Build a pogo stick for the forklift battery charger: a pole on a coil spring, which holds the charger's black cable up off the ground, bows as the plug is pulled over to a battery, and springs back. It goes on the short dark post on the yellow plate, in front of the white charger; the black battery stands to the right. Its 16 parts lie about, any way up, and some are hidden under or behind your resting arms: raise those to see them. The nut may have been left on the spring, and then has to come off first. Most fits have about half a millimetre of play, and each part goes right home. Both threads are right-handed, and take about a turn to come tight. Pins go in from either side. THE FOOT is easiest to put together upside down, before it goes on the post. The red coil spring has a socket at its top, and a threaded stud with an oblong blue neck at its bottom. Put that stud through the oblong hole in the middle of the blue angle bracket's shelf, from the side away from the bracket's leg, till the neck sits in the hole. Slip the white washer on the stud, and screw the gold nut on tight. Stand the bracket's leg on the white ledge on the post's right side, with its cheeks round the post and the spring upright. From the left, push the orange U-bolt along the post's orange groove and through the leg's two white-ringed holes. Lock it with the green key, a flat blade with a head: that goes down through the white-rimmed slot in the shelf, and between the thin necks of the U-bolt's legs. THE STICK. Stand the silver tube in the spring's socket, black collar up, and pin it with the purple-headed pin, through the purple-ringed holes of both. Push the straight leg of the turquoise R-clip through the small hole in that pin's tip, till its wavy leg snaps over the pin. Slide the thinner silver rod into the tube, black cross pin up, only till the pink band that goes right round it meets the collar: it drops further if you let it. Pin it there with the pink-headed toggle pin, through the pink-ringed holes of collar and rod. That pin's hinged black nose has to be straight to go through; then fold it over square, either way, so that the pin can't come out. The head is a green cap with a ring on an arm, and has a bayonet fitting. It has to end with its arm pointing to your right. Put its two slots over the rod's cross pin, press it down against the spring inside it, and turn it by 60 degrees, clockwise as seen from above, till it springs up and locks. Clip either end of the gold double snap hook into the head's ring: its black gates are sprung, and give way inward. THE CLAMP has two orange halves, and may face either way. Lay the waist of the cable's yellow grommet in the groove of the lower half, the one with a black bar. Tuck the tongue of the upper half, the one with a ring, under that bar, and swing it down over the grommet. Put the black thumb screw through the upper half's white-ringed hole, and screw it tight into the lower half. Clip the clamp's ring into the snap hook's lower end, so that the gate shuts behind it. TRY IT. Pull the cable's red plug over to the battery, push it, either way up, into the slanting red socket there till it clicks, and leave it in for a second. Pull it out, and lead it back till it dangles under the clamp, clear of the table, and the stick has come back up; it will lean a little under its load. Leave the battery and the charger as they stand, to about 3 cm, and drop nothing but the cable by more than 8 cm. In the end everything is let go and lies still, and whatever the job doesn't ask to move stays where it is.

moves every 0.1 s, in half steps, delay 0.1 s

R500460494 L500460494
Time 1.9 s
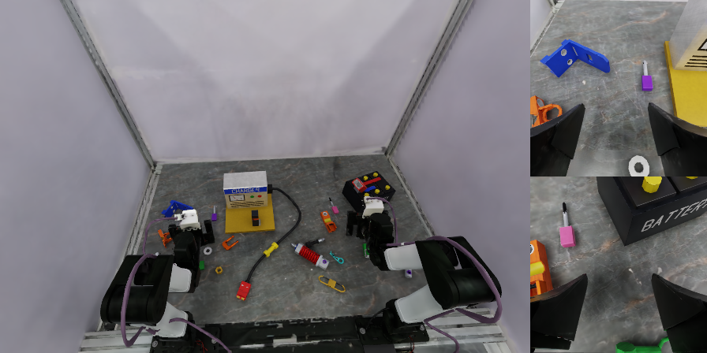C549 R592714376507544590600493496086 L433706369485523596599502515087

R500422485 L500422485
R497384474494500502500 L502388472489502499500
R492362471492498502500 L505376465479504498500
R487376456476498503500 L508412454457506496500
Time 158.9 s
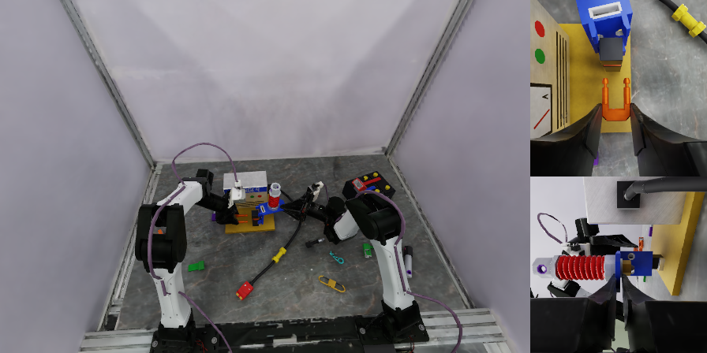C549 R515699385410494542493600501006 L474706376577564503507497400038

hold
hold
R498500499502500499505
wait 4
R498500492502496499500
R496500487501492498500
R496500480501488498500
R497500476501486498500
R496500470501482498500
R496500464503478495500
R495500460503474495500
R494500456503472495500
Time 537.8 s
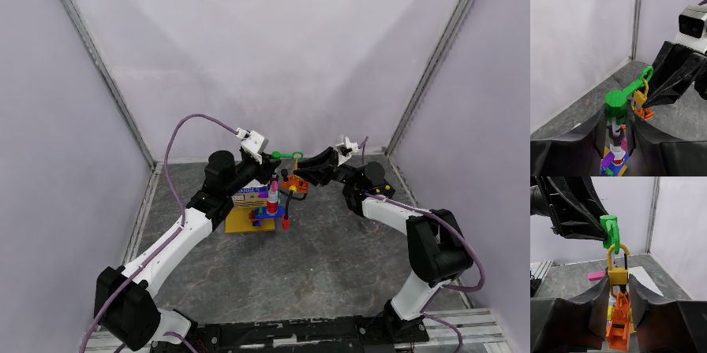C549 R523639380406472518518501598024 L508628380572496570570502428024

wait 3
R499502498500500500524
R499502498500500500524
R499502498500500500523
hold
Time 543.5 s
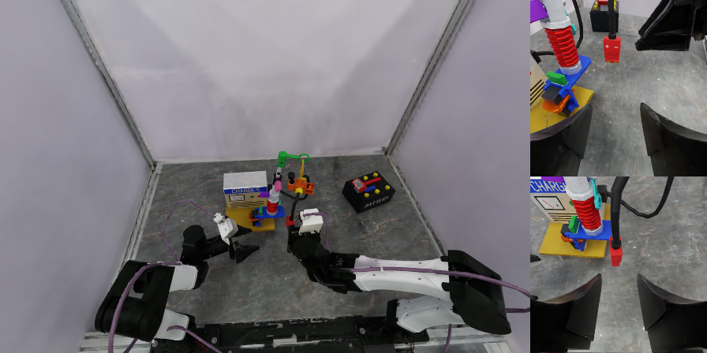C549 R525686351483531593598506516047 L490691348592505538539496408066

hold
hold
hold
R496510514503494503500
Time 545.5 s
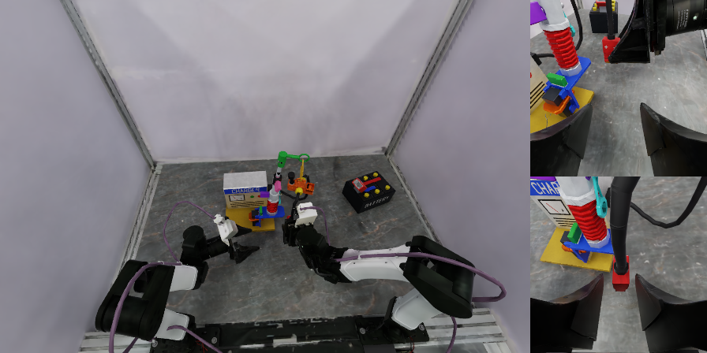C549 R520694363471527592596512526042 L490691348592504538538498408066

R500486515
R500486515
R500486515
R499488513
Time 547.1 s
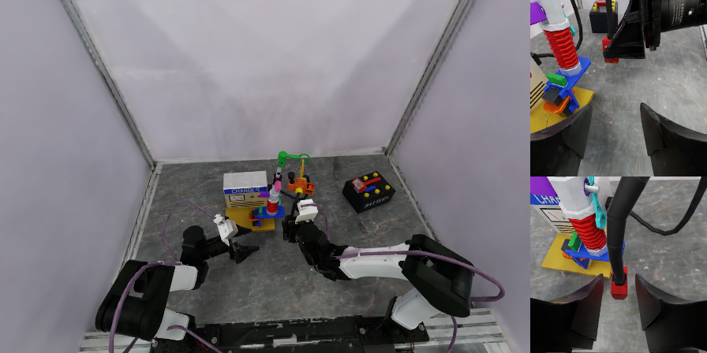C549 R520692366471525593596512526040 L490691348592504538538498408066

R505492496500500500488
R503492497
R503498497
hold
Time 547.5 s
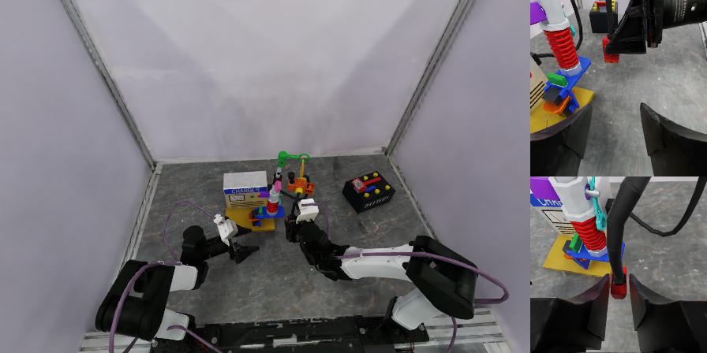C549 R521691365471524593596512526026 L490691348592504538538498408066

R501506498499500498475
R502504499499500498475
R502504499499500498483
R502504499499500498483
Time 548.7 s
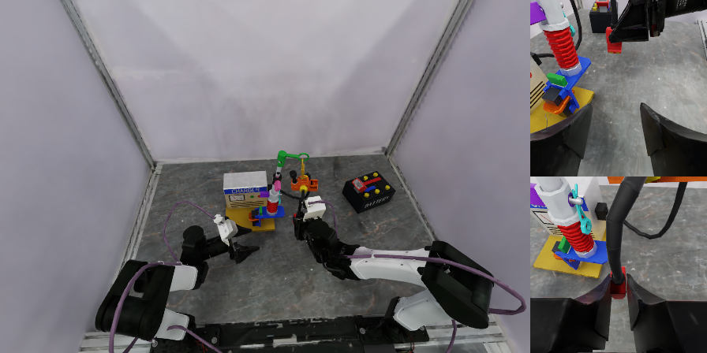C549 R529687366473524593596507526018 L490691348592504538538498408066

R581482514504492470490
R581490520504492463490
R578490525505490459490
R550498515503490468490
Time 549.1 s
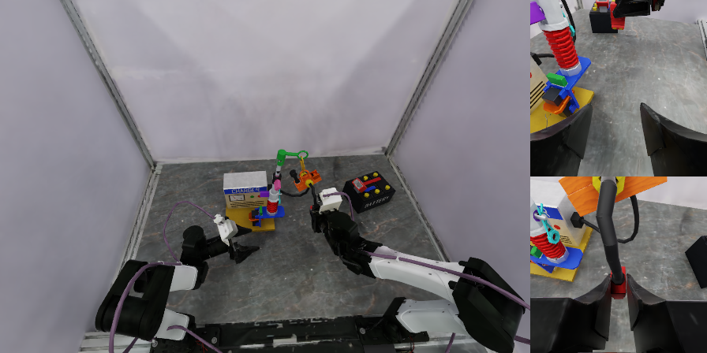C549 R541681370476523594597497525018 L490691348592504538538498408066

R547496518503488468490
R548490522503488468490
R541490519504492476490
R546480530507492475490
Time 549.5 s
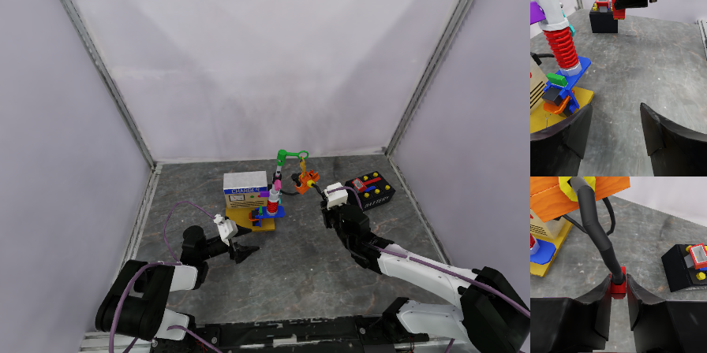C549 R551680373478525594594481528018 L490691348592504538538498408066

R544474537511490472490
R535474536510490478490
R533470542510492478490
R524468547512488478490
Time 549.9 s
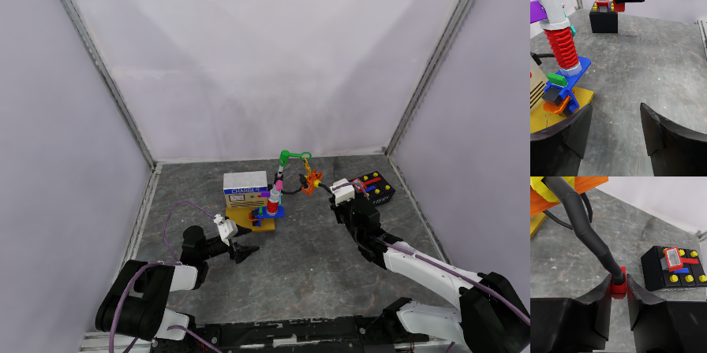C549 R562680378481527594590467528018 L490691348592504538538498408066

R529472558512490476490
R535482565511492474490
R530486566511492474490
R526482569514490475490
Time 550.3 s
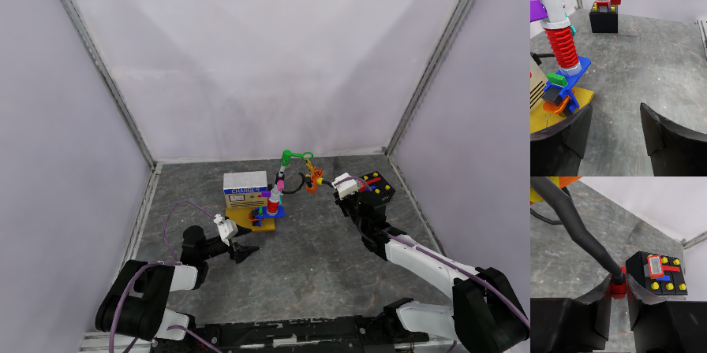C549 R569679384482528594585456529018 L490691348592504538538498408066

R524478570517490479490
R521476565517492480490
R517476558516492485490
R506474542516494489490
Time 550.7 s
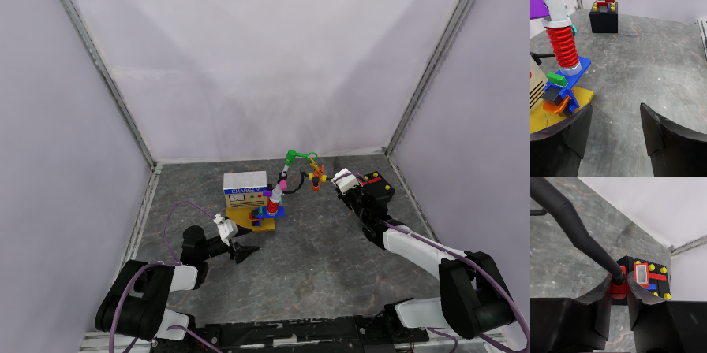C549 R574680392482528594578446531018 L490691348592504538538498408066

R505474538514496492490
R506476536513496494490
R509480537511498495490
R511482537511500495490
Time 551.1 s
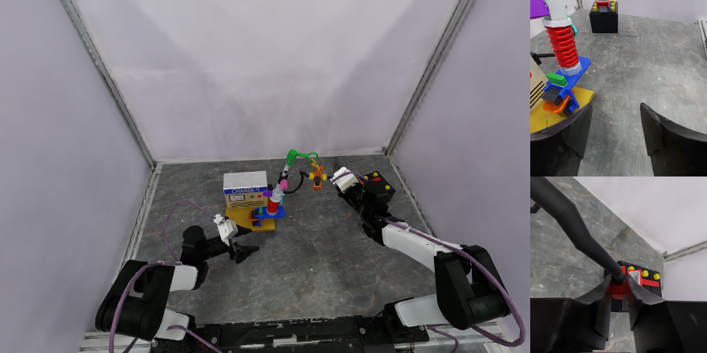C549 R575680395481527594574441532018 L490691348592504538538498408066

R510484535511500495490
R510484535511500495490
R510482535511500495490
R508482529510500497490
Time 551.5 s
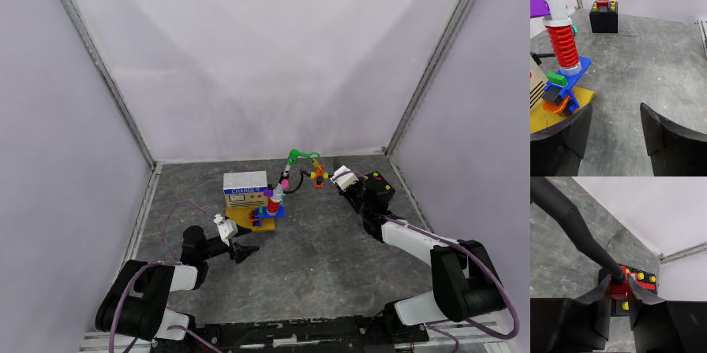C549 R577680398481526595572438531018 L490691348592504538538498408066

R505482524508500500490
R502482520509500502490
R502484520507502502490
R502484520507502502490
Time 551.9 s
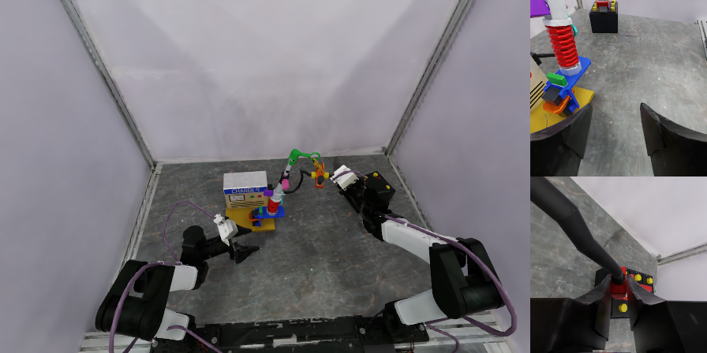C549 R577679399481526595571436531018 L490691348592504538538498408066

R501486518507502502490
R503488516507502502490
R503490510
R502492506
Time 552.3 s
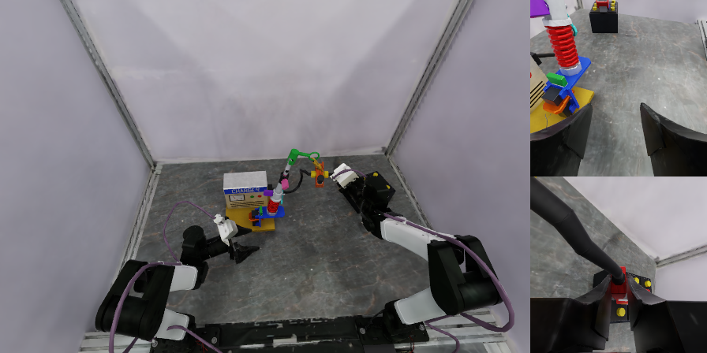C549 R577678401481524595571436530018 L490691348592504538538498408066

R501494502
hold
hold
hold
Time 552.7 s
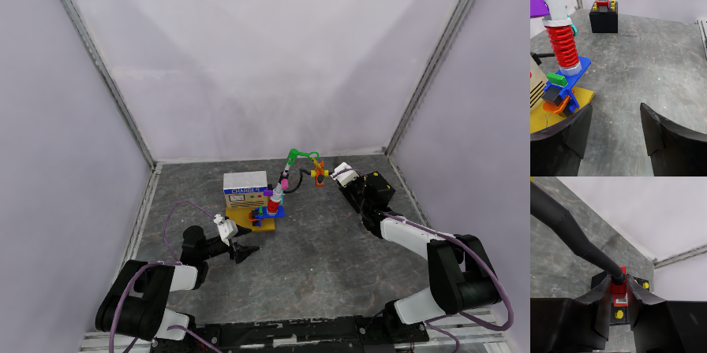C549 R577677401481522596571436529018 L490691348592504538538498408066

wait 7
R506506498503498497490
R512510499507498496490
R516514497511496495490
R515524496511494495490
R508528491507494494490
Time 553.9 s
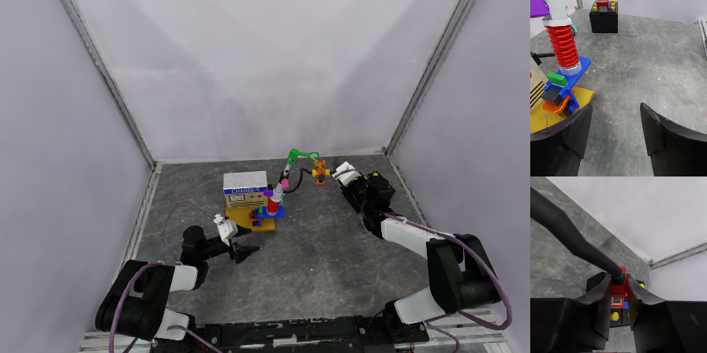C549 R579676402482518597571434525018 L490691348592504538538498408066

R505524494503494495490
R503520495501494496490
R505524496501494496490
R510534497497496497490
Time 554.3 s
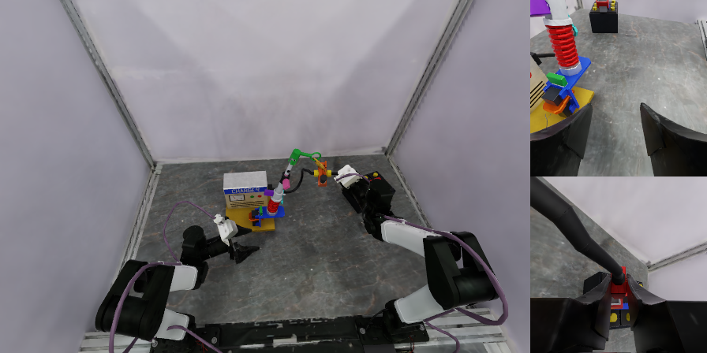C549 R580677403482514597571433523018 L490691348592504538538498408066

R507534494497496497490
R502532491495496497490
R499528490495496497490
R499526490495496497490
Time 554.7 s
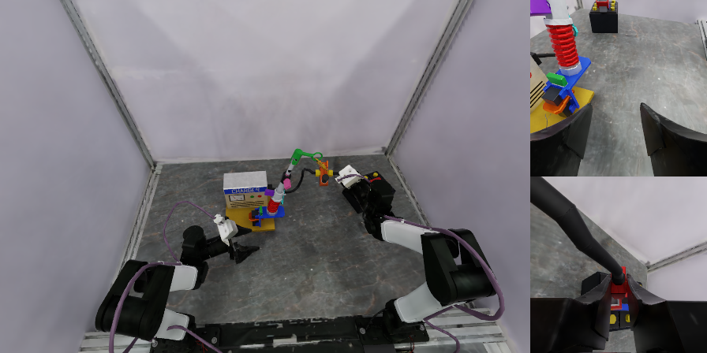C549 R582678403482513597571433523018 L490691348592504538538498408066

R499526490495496497490
R499526490495496497490
R499526490495496497490
R500518494495498497490
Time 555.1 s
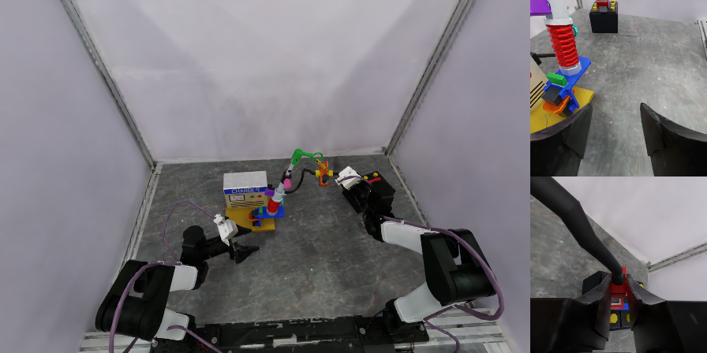C549 R581679403480514597570433524018 L490691348592504538538498408066

R499508496
R500502500
hold
R502504499
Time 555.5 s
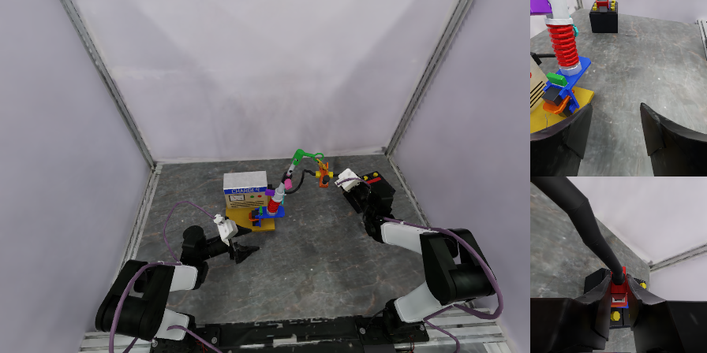C549 R581681402480515597569432525018 L490691348592504538538498408066

R504506501
R505508503
R507510502
R507510502
R507508502
R507506502
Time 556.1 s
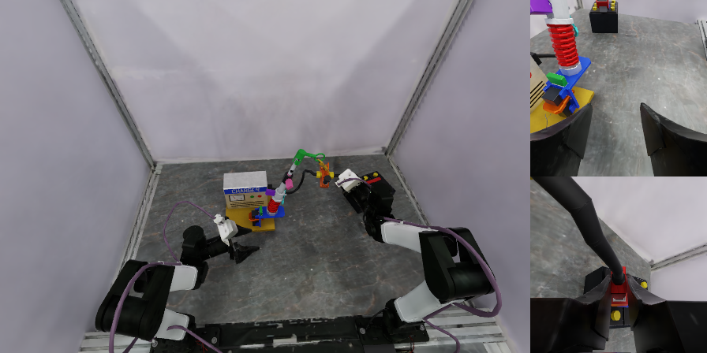C549 R582682402480516597569432526018 L490691348592504538538498408066

R507508502
R509510504
R509510504
R512512505
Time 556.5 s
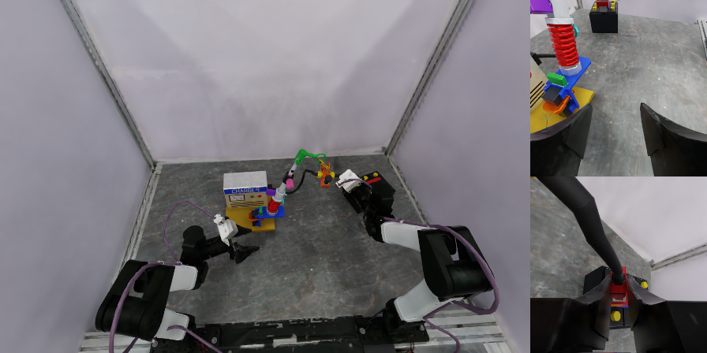C549 R583683403480516597569432526018 L490691348592504538538498408066

R512512505
R512512505
R513514502
R516516506
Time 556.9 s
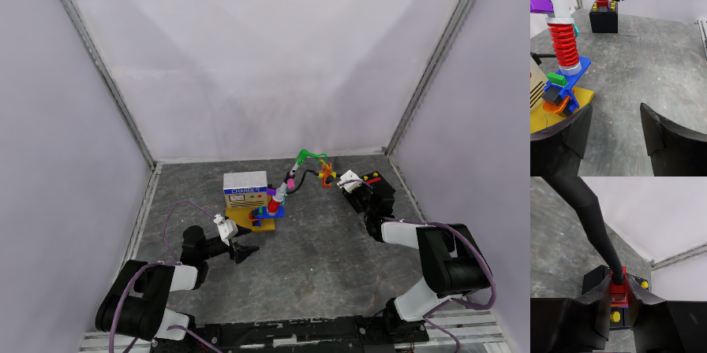C549 R584684403479515597569432526018 L490691348592504538538498408066

R519520507
R517520508
R517520508
R518520505496506499490
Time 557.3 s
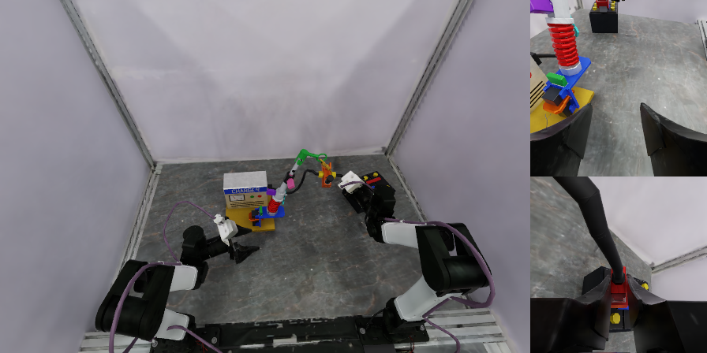C549 R584684403477513596569432526018 L490691348592504538538498408066

R518520505495506497490
R518520505495506497490
R518520505493508498490
R520520505493508498490
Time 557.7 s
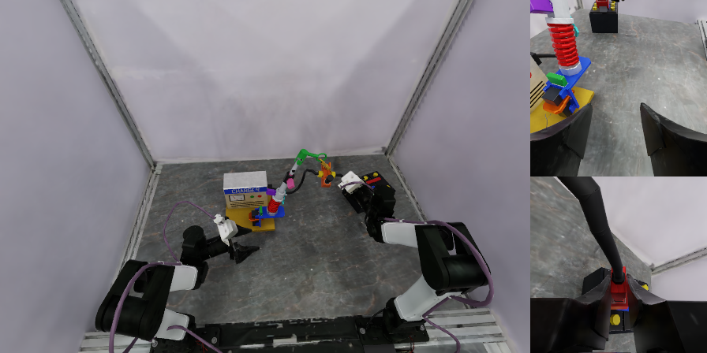C549 R584684404476513596569432526018 L490691348592504538538498408066

R520520505493508498490
R520522505493508498490
R520522505493508498490
R520520505493508498490
R520520505493508498490
R520520505493508498490
R516518499496506499490
R513514494498506501490
R515518496498506501490
R517520495496506501490
R518522497494508500490
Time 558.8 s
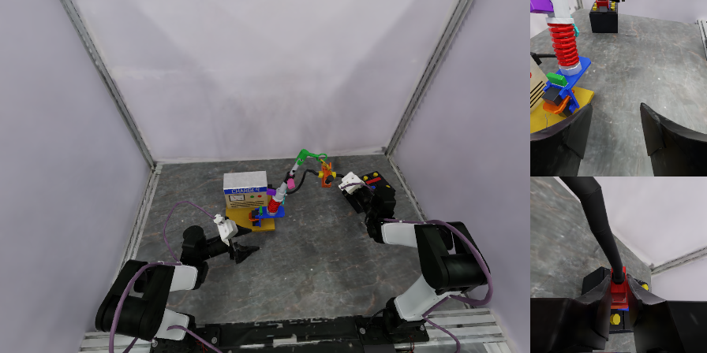C549 R584684403476512596569432525018 L490691348592504538538498408066

R520526496492508500490
R518524497492508500490
R518524497492508500490
R518522497492508500490
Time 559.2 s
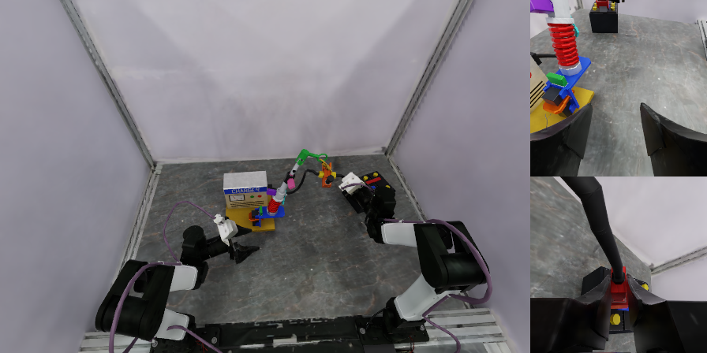C549 R584685404476512596569432525018 L490691348592504538538498408066

R518522497494508500490
R518522497494508500490
R515522496494506500490
R513520496494506500490
R513520496492506500490
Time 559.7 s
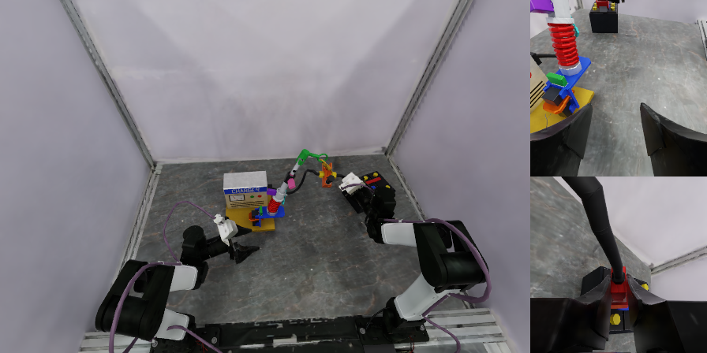C549 R585685404476511597569432525018 L490691348592504538538498408066

R513520496492506500490
R513518496492506500490
R513518496492506500490
R512518497494506500490
R512518497494506500490
R512518497494506500490
R512516497494506500490
R512516497494506500490
R512516497494504500490
R512516497494504500490
R512516497494504500490
R510516497494504500490
R510516497494504500490
R512516497494504500490
R515524496492506500490
R520530496489506499490
R526540495485508500490
R529548494483510499490
R529546494483510499490
R529546494483510499490
R531546493483510499490
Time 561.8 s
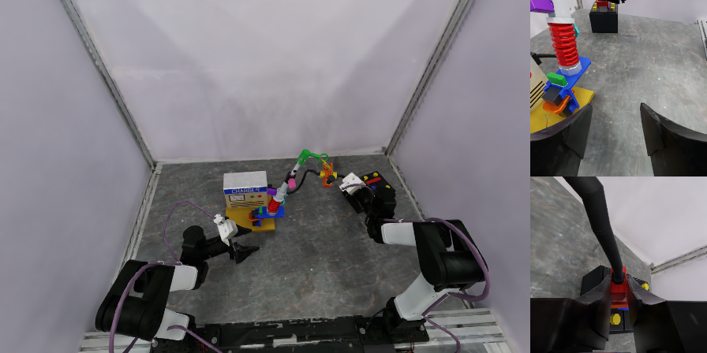C549 R585686404476512597569432525018 L490691348592504538538498408066

R528542496487508499490
R525534499489508499490
R520526498492506500490
R510512497496504499490
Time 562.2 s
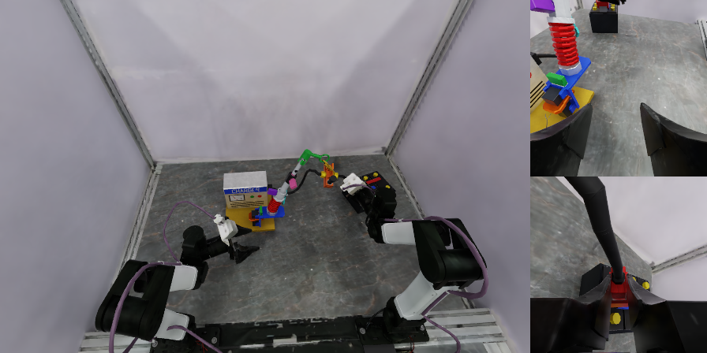C549 R586687404477512597569432525018 L490691348592504538538498408066

R510512497496504499490
R510514497494504500490
R510516497494504500490
R510516497494504500490
R510516497494504500490
R510516497494504500490
R510516497494504500490
R510514497494504500490
R510516497494504500490
R510516497494504500490
R510516497494504500490
R510516497494504500490
R510516497494504500490
R513520496491504498490
R516526497489506499490
R518528497489506499490
R518526497489506499490
R518524497491506498490
R518524497491506498490
R518524497491506498490
R518524497491506498490
R518524497491506498490
R518526497491506498490
R518524497491506498490
R518526497491506498490
R518526497489506499490
R518526497489506499490
R518526497489506499490
R518524497491506498490
R518524497491506498490
R518524497491506498490
R518524497491506498490
R518524497491506498490
R518526497491506498490
R518526497491506498490
R512514499496502499490
R504502499498500499490
R498492501502498499490
R492480502506496500490
R488470503510494499490
R483462505513492501490
R480458504513492501490
R478456502513492501490
R479458500511494501490
R481462499508494500490
R483466499506496500490
R485472498504496499490
R485472498
R485472498
R485470498506496500490
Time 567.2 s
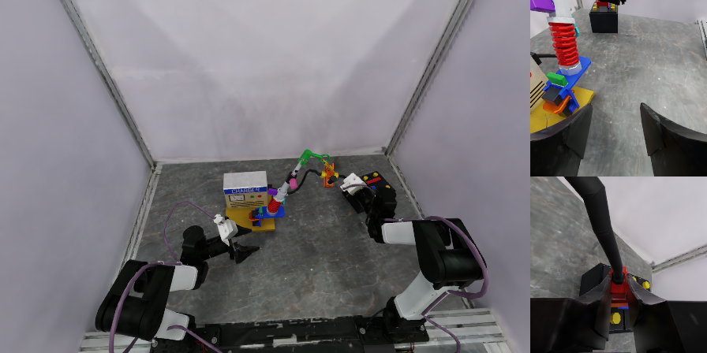C549 R586687404477512596569432525018 L490691348592504538538498408066

R485470498506496500490
R485472498506496500490
R484472496506496500490
R485470498506496500490
R485470498506496500490
R485470498506496500490
R485472498506496500490
R485472498506496500490
R485470498506496500490
R485470498506496500490
R484466501510494499490
R485462504515492500490
R479452506519490501490
R475442507521488500490
R471436506523486500490
R469430507525486501490
R469432507525486501490
R470434504523488500490
R474442503519490501490
R476448503516492499490
R478454502515492500490
R480456502515494500490
R482460501513494501490
R485466500510496499490
R487472499508496500490
R488472501508496500490
R488472501508496500490
R487472499508496500490
R487472499508496500490
R487472499508496500490
R488472501508496500490
R488472501508496500490
R488472501508496500490
R488472501508496500490
R488472501508496500490
R488472501508496500490
R488472501508496500490
R488472501508496500490
R488472501508496500490
R488474501508496500490
R478452502516492499490
R468432505523486502490
R458412506530484502490
R449394504536480502490
R449394502534480503490
R449396502534482501490
R454410501527486500490
R460422499521488502490
R466432499519492501490
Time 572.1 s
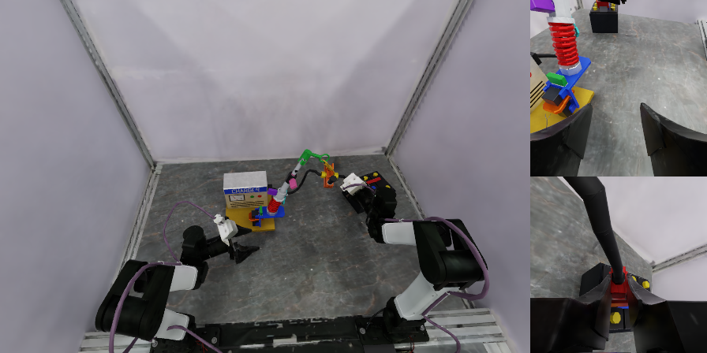C549 R586687404477513596569432526018 L490691348592504538538498408066

R471440500517492501490
R471446500515492502490
R473452501515492500490
R473454501513494501490
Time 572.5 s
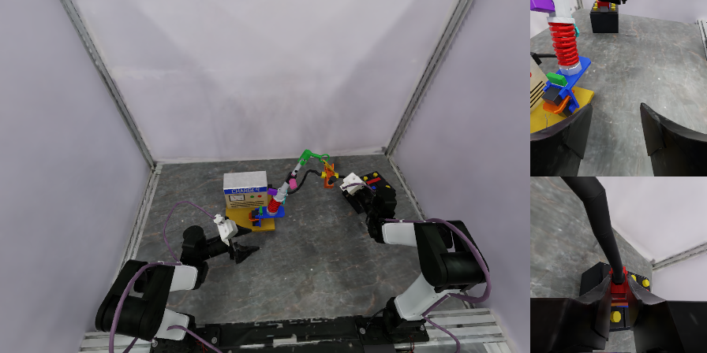C549 R586687403478514597569433526018 L490691348592504538538498408066

R475458501513494501490
R479464500511496501490
R481470499508496500490
R483472499508496500490
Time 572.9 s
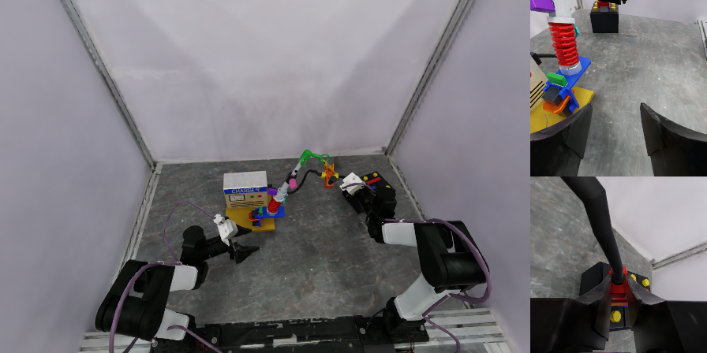C549 R586687403478515597569433526018 L490691348592504538538498408066

R483472499508496500490
R481470499508496500490
R481470499508496500490
R481470499508496500490
R481470499508496500490
R481470499508496500490
R481470499508496500490
R481470499508496500490
R481470499508496500490
R481470499508496500490
R481470499508496500490
R481470499508496500490
R481470499508496500490
R480460502515490500490
R478450504521486500490
R468428505530480502490
R456406505536474502490
R449392504542470502490
R442378502546468501490
R446388501542472502490
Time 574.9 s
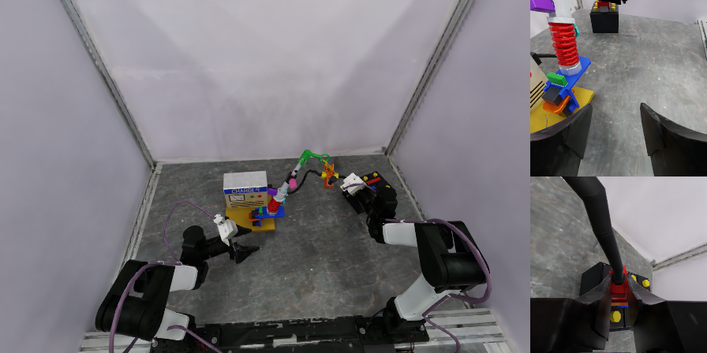C549 R586687403477514596569433527018 L490691348592504538538498408066

R450398500538476502490
R456414498532480501490
R462426497527484500490
R466434497523486502490
R470442496519488501490
R472448496517490501490
R474454495515492500490
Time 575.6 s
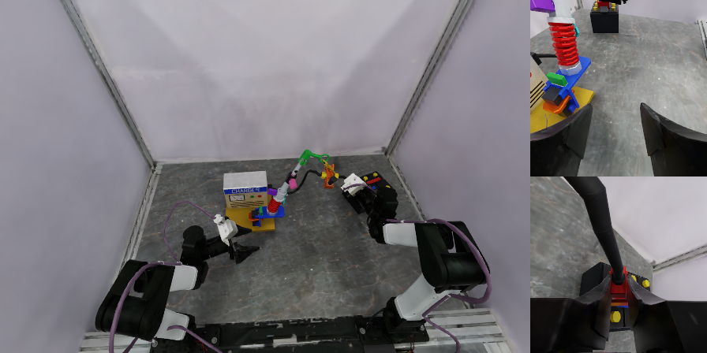C549 R586687403476514596569433527018 L490691348592504538538498408066

R478458496513492501490
R480464495511494501490
R482470495508496500490
R484472496508496500490
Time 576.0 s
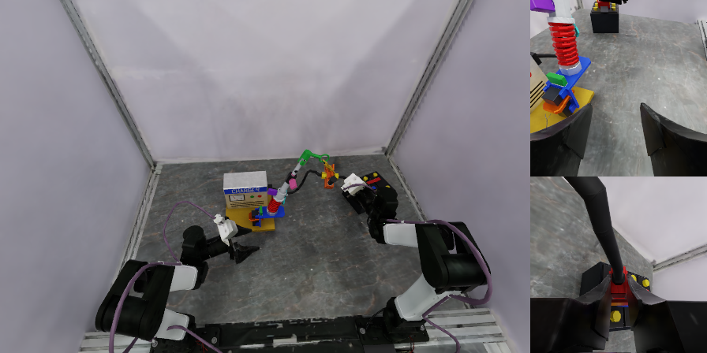C549 R586687403476515596569433527018 L490691348592504538538498408066

R484472496508496500490
R482472497508496500490
R482472497508496500490
R482472497508496500490
R482472497508496500490
R482472497508496500490
R482472497508496500490
R482472497508496500490
R482472497508496500490
R482472497508496500490
R482472497508496500490
R482472497508496500490
R482472497508496500490
R473448501519486501490
R463422509529478500490
R454402505540470501490
R444380502551462502490
R440376501552462501490
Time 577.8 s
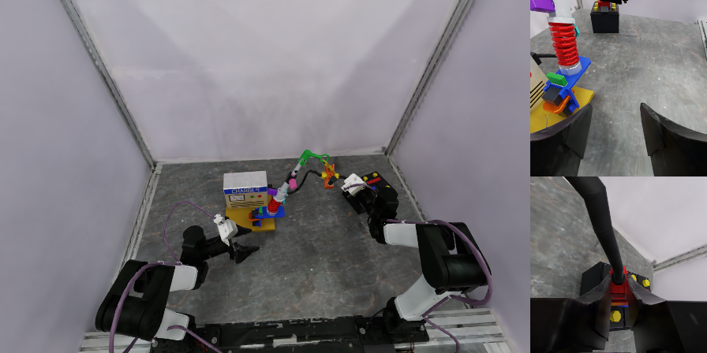C549 R586687402475515596569433528018 L490691348592504538538498408066

R438372501552464501490
R434370511546474499490
R437370512546476499490
R437370512546476499490
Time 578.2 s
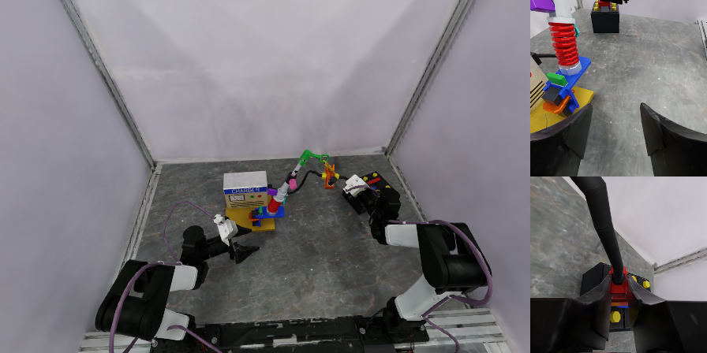C549 R586687402473514595568433529018 L490691348592504538538498408066

R437364518541482499490
R437364518542482500490
R437366518542480500490
R439366518544476500490
R439364518544476502490
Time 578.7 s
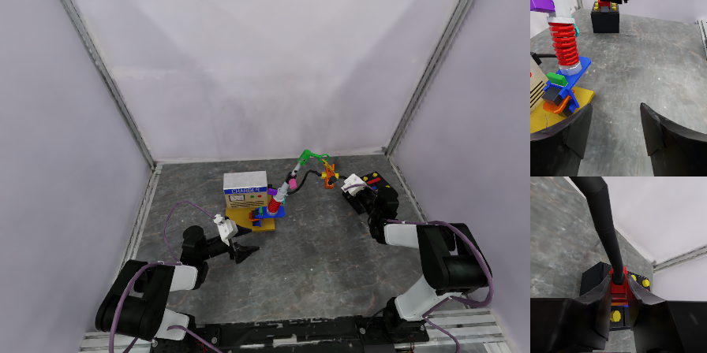C549 R586687402475515596568433528018 L490691348592504538538498408066

R439366518544476502490
R439366518544476502490
R440368517544476502490
R445372520542478502490
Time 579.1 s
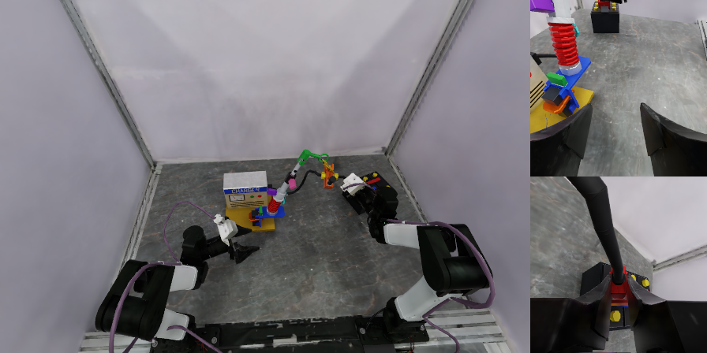C549 R586686402476516596568432528018 L490691348592504538538498408066

R450378523540482501490
R461388515545478504490
R476402503549476505490
R499456488534480503490
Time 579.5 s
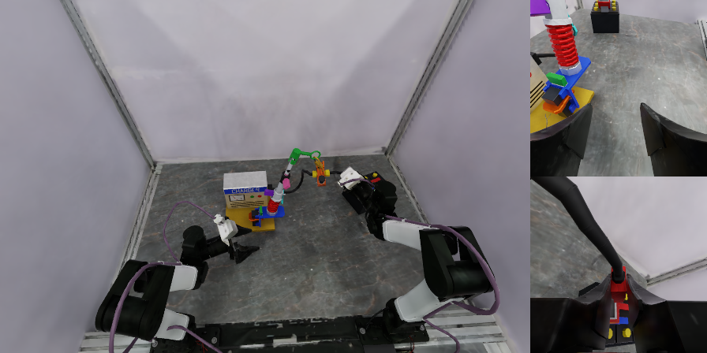C549 R580676404470508595567431527018 L490691348592504538538498408066

R509512481515486500490
R522560483492498500490
R528590488477508500490
R533606492466514499490
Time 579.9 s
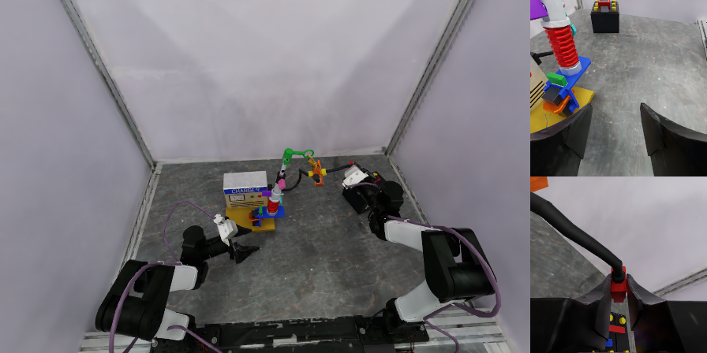C549 R577664404462489592566427519018 L490691348592504538538498408066

R535606492466514499490
R537610491466516499490
R537604489468514499490
R536602488470514498490
